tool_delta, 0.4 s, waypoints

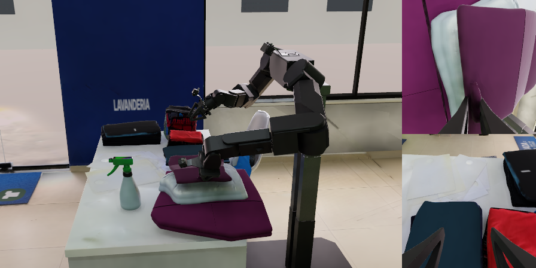R -48 650 2022, -81 57 -14, -17 0 98, 59. L 16 673 1399, -14 85 51, -9 -53 85, 13. Camera 853, 0 34 94, 100 0 0

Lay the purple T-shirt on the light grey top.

R500500500500500500501 L495479508504499497487
